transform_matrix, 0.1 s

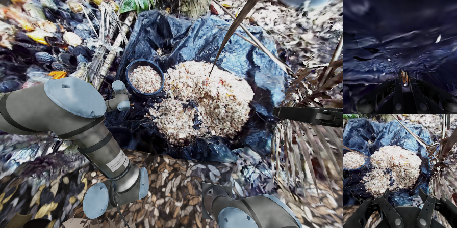R 370 -340 534, 50 1 -87, -2 -100 -3, 88. L 596 461 8, 5 22 -97, 100 -8 3, 18. Camera 228 -40 803, 36 11 -93, 13 -99 -7
right matrix: 0.868 -0.017 0.496 0.370 -0.027 -1.000 0.014 -0.340 0.495 -0.025 -0.868 0.534; gripper: 0.088
left matrix: 0.075 0.996 0.050 0.596 0.971 -0.084 0.222 0.461 0.226 0.032 -0.974 0.008; gripper: 0.018

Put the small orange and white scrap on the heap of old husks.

left matrix: 0.074 0.996 0.050 0.596 0.971 -0.083 0.223 0.461 0.226 0.032 -0.974 0.009
